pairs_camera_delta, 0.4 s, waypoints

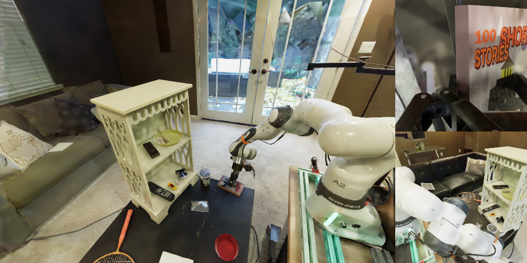R 256 395 1184, -27 96 3, -47 -10 -88, 70. Camera 967, -4 -85 -52

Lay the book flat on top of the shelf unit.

position x=+4 y=-28 z=-9 rotation rx=+1.0 ry=+0.6 rz=-0.3 grip=-43
